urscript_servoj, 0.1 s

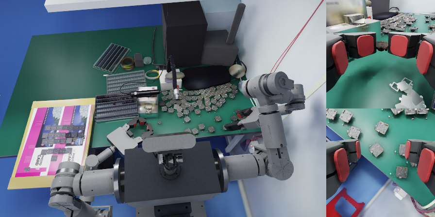R joints 30 97 22 108 -96 -83 45, 368 -462 110, 33 27 -90, 63 -78 -1, 106. L joints 100 95 -85 -101 -64 48 76, 445 91 60, 62 -75 -23, -78 -62 -7, 2. Camera -160 24 1284, 50 -3 -87, -10 -99 -2
servoj([0.5267, 1.6843, 0.3901, 1.8920, -1.6758, -1.4420, 0.7813]) # right
rq_move(0) # right
servoj([1.7402, 1.6637, -1.4770, -1.7675, -1.1214, 0.8327, 1.3338]) # left
rq_move(250) # left

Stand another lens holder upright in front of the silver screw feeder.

rq_move(1) # right
servoj([1.7354, 1.6373, -1.4639, -1.7402, -1.1811, 0.8050, 1.3674]) # left
rq_move(255) # left
